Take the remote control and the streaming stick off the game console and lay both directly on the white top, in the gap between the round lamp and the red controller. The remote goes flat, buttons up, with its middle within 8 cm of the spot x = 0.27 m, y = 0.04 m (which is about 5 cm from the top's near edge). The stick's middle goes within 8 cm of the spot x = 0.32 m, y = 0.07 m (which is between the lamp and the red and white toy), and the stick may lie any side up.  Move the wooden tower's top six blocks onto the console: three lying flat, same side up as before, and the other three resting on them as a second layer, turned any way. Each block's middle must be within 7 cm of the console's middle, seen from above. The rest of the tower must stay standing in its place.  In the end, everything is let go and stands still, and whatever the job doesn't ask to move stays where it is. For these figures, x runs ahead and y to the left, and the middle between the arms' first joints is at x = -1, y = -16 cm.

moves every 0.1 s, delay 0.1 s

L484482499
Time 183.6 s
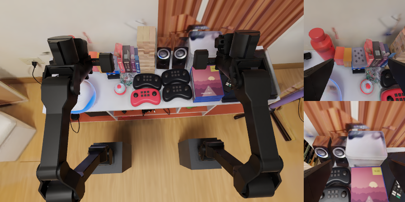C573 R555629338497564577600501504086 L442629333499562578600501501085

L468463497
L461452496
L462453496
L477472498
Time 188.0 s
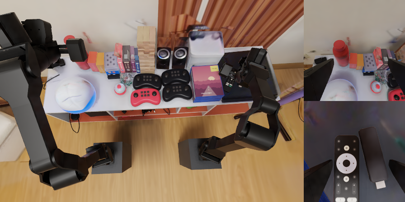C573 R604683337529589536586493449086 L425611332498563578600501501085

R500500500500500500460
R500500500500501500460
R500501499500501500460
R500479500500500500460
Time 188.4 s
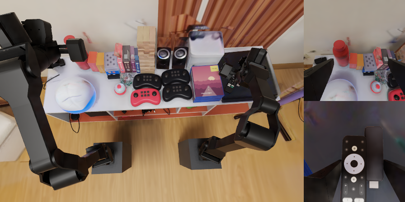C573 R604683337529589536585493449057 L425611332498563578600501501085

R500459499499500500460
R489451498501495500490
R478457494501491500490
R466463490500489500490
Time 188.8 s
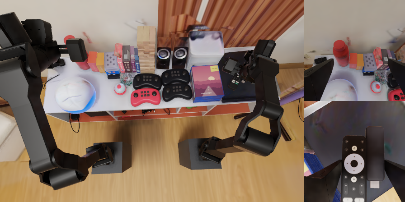C573 R600667336527589537588493454056 L425611332498563578600501501085

R458466487501489500460
R455469486501489499460
R455469486501489499460
R456468486500489499490
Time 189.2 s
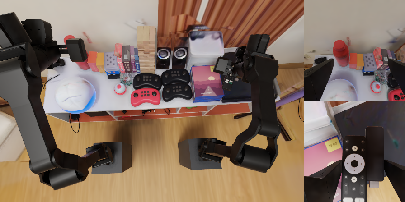C573 R582654331521589541595492469057 L425611332498563578600501501085

R455468486500489500490
R455468486501489500490
R455469486501489500490
R456468486501489500490
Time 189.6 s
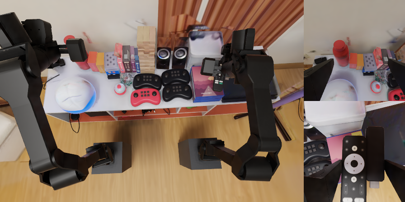C573 R564642325514589544598492484057 L425611332498563578600501501085

R456467486501489500490
R474480491501494500490
R491493497
hold
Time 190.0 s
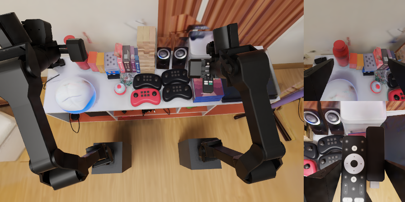C573 R553634322510588546599492493058 L425611332498563578600501501085

hold
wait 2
R494501504499497500490
R476507512498487500490
R451515521497475500490
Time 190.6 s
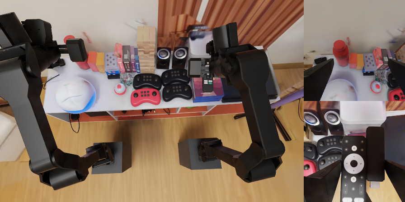C573 R550635324508589545600491499058 L425611332498563578600501501085

R424524525496463500490
R403532521495455500490
R386540509494449500490
R377547493496445500490
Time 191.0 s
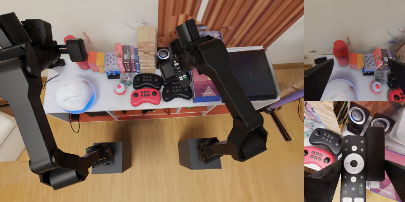C573 R513648332483592535583494556058 L425611332498563578600501501085

R376551475497445501490
R382553458497447502490
R397551447497452503490
R418545444498459504490
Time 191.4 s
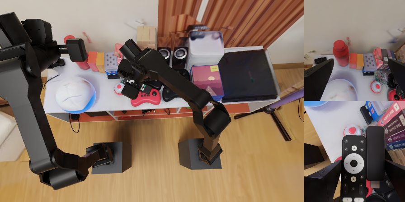C573 R467670318463592509524500597058 L425611332498563578600501501085

R441535452499468503490
R466521469500481502490
R487507488500493501490
R497500498
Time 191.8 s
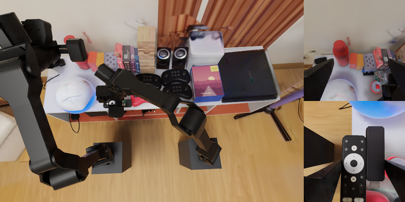C573 R451680304459591496493502600058 L425611332498563578600501501085

hold
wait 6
R499502500
R498504500
R498504501
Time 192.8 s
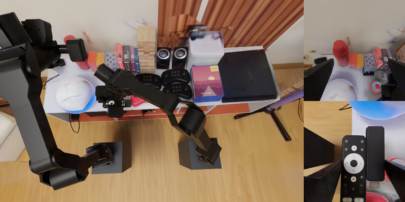C573 R450680305459591496494502600058 L425611332498563578600501501085

R498504501
R498504501
R498504501
R497504501
